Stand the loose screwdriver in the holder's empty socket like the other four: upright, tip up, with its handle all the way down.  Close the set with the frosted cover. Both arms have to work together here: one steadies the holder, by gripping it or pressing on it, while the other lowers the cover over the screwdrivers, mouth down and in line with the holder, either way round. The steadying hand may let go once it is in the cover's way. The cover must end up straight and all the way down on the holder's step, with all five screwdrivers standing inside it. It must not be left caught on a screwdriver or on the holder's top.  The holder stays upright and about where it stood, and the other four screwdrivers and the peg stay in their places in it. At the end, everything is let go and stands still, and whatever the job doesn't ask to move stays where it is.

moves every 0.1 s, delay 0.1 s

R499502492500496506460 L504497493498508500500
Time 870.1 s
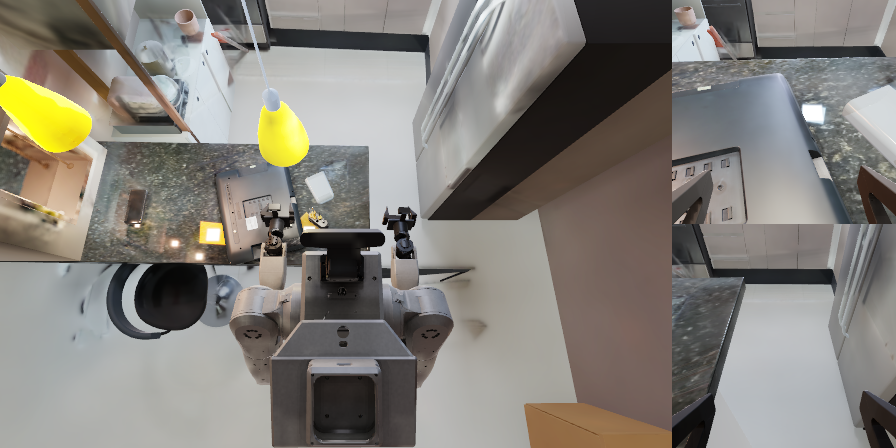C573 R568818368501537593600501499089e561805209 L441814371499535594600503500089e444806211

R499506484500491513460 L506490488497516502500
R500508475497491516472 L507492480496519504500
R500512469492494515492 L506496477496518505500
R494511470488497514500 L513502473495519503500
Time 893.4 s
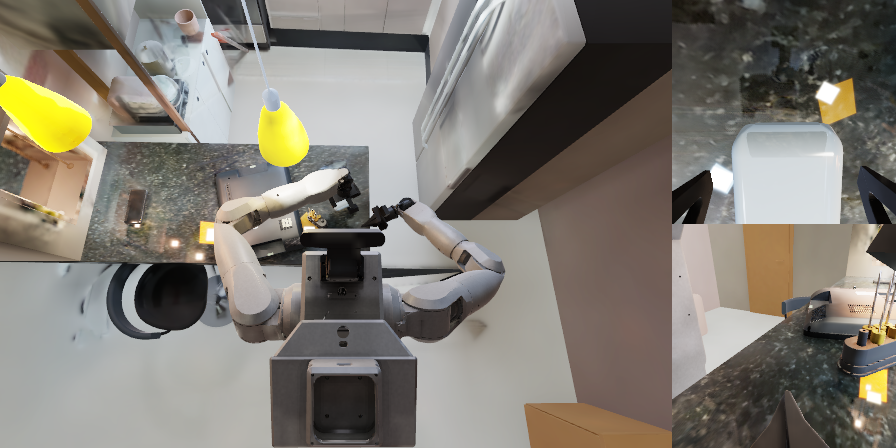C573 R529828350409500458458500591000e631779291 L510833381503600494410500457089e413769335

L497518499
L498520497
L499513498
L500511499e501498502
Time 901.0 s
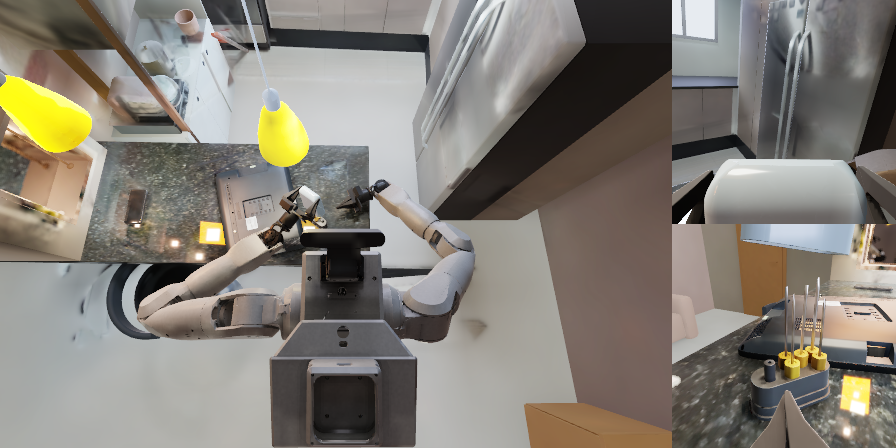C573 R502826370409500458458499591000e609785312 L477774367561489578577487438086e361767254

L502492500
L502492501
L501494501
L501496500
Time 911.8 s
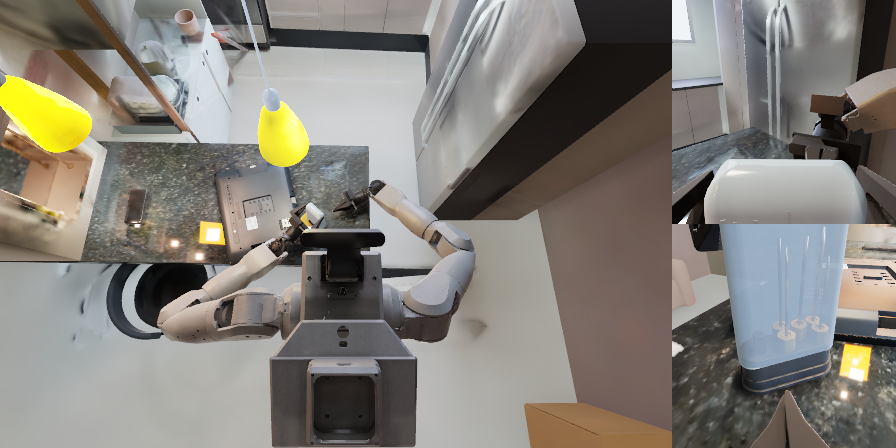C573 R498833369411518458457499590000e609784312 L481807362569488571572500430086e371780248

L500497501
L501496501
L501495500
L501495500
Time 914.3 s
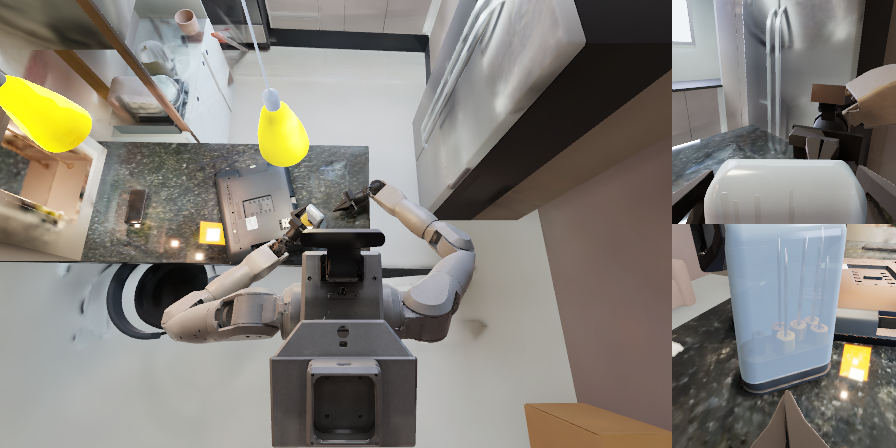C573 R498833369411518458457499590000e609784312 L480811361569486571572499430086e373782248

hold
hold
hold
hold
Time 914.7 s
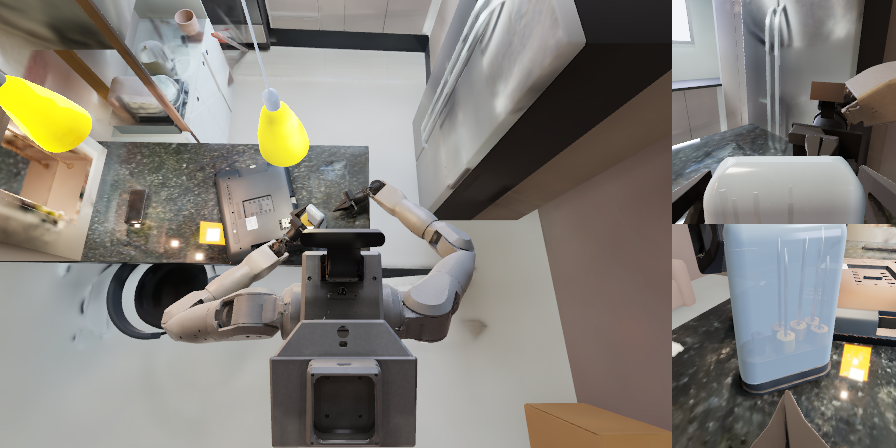C573 R498833369411518458457499590000e609784312 L481812361569487571571499430089e373782248

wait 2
R506497502500500501540 L499491499
R511494504500500501540 L498483498
R516492506500500500540 L494477493
R517492506501501500540 L489474490
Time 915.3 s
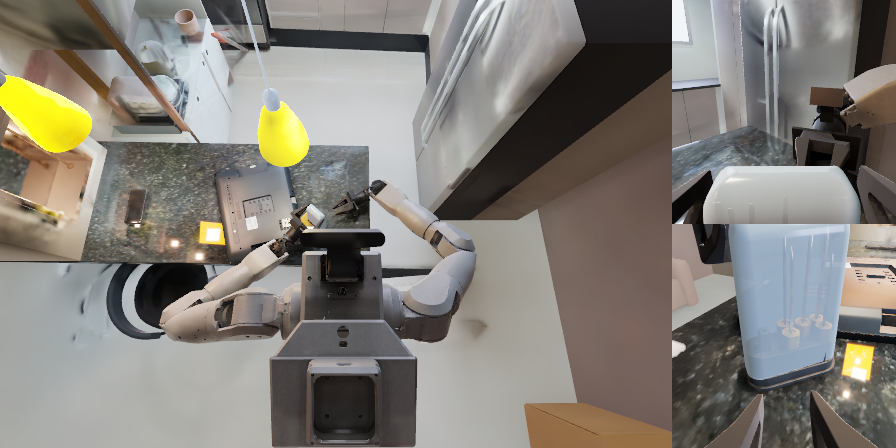C573 R501833369411518457457501590041e611784311 L481807360570486570571501430089e370778248

R515491507501501500540 L483481484
R511492505500500501533 L482488481
R509494504500500501517 L483493482
R504495504500500500506 L489496488
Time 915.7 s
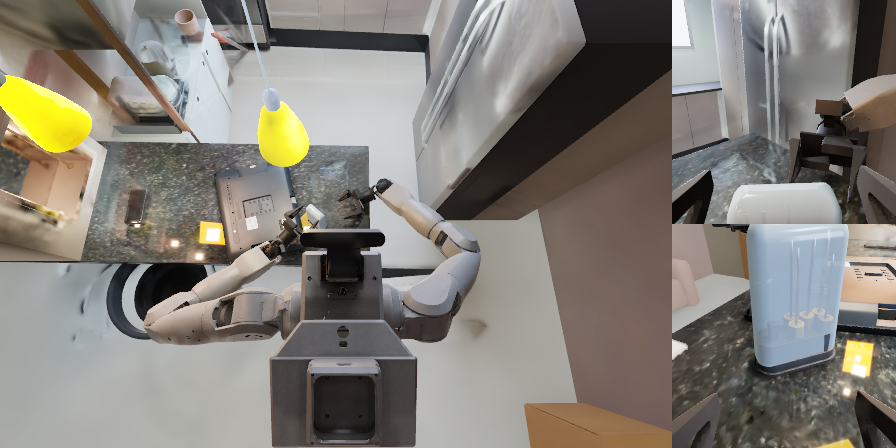C573 R506831370411518457457501590087e613782311 L474801355570487570571501430089e364770246

R505496503 L491496490
R505495503 L491497491
R505496503 L492498491e494490494
R504496503 L492500492
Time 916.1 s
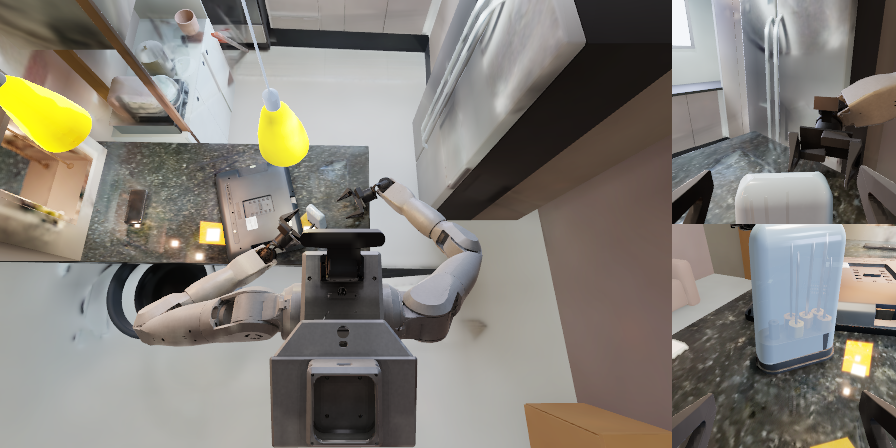C573 R508830370411518457457501590088e614781311 L471800351570487570571501430089e360764245

R503496503 L493499493
R503496503 L494499493
R504495503 L494499494
R504496503 L494499494
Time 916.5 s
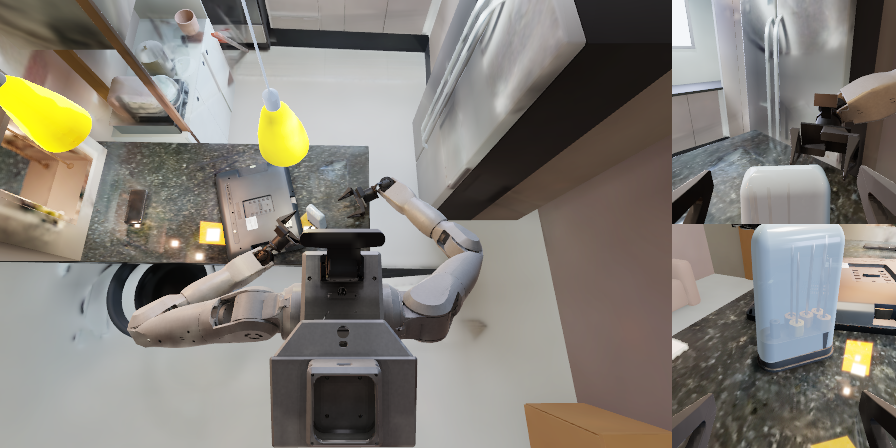C573 R509830371411518457457501590088e615781311 L469799349570487570571501429089e358761244

R502496503 L496499495
R500497502 L498499498
R500497502
R500498501
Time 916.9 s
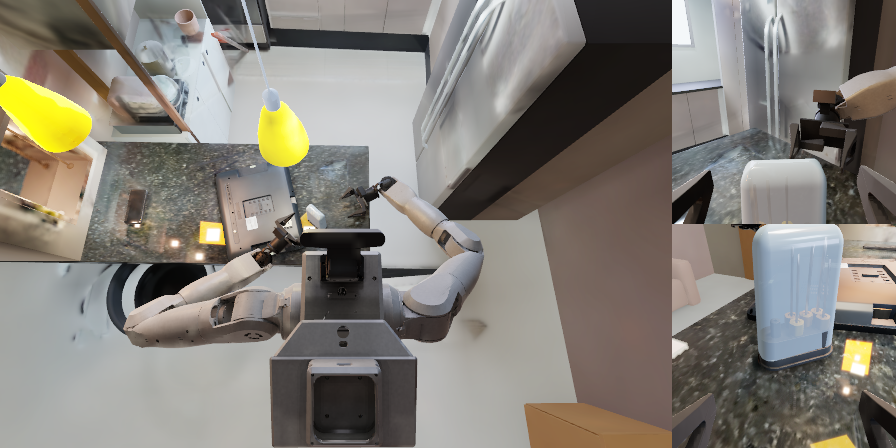C573 R510829371411518457457501590088e615781311 L468799348570488570571501429089e357759243

R500497501
R500498501
hold
hold
hold
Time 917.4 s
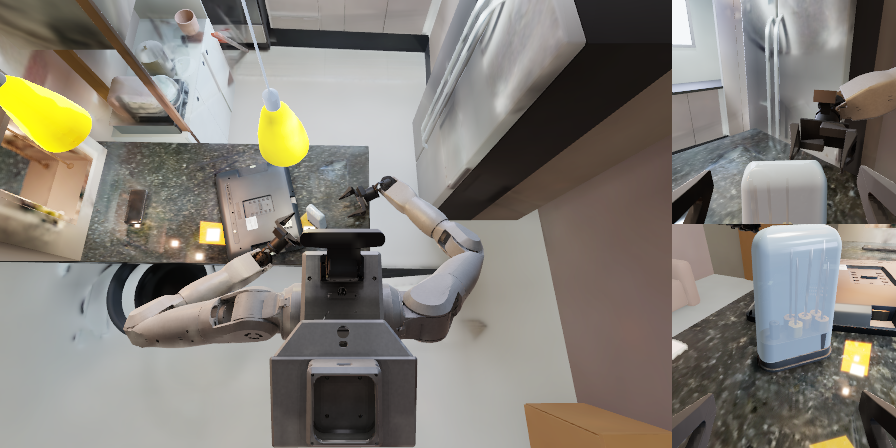C573 R509829371411518458457500590088e615781311 L468799348570487570571500430089e357759243

hold
hold
hold
hold
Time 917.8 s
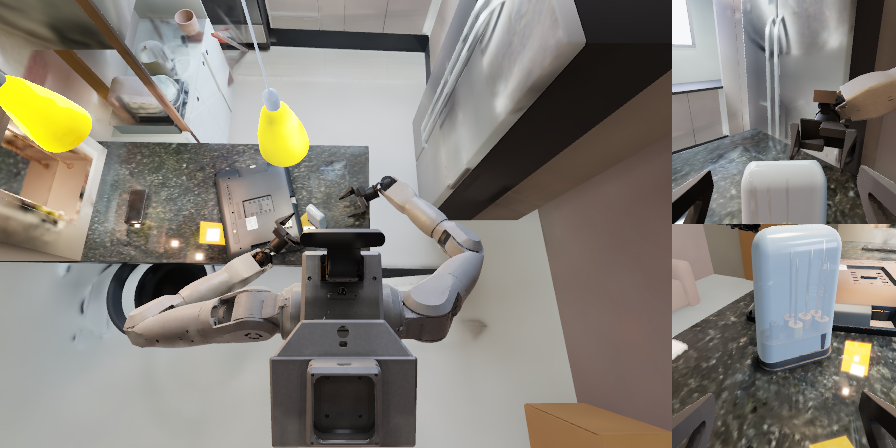C573 R509829371411518458457500590088e615781311 L468799348570487570571500430089e357759243

hold
hold
hold
hold
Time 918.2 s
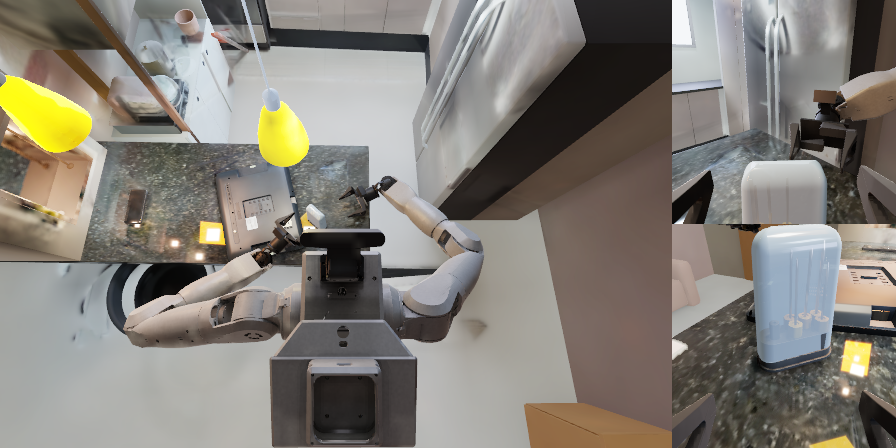C573 R509829371411518458457500590088e615781311 L468799348570487570571500430089e357759243

hold
hold
hold
hold
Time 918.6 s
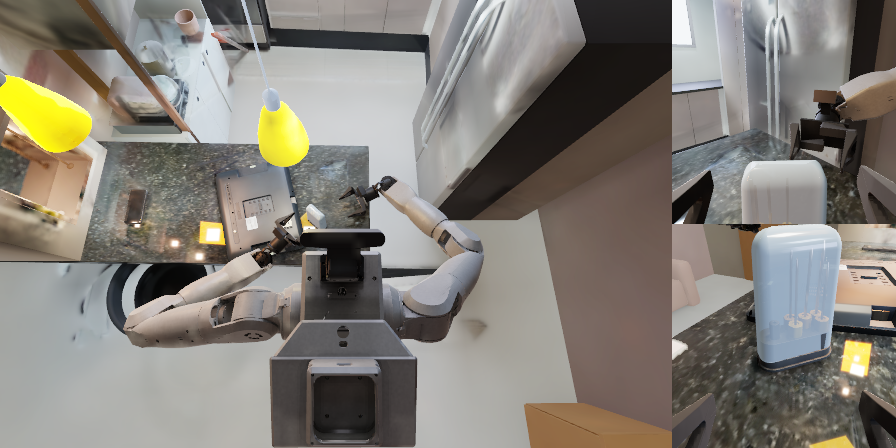C573 R509829371411518458457500590088e615781311 L468799348570487570571500430089e357759243

done
